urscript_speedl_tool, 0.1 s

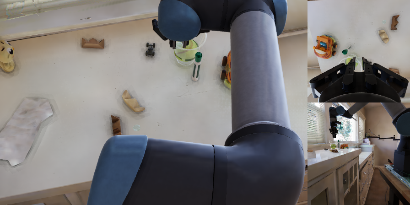R 61 846 601, 0 100 0, -99 0 -13, 19. Camera 1004, 0 89 46, 100 0 0

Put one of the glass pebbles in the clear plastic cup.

speedl(in_tool([-0.026, -0.023, 0.014, 0.00, 0.00, 0.00]), a=5)
rq_move(255)
